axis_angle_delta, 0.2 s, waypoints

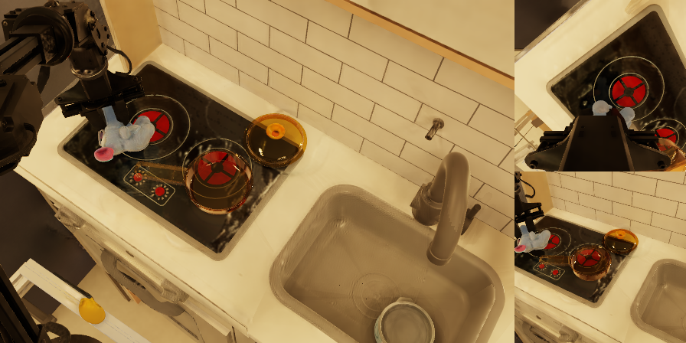R 267 183 60, -1 -1 -100, 79 -62 0, 14. Camera 41 -176 601, 41 26 -87, 53 -85 0

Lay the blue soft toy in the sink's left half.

position: 0.3 0.1 0.6; rotation: 0.13 -0.99 -0.06 0.7; gripper: 0.0
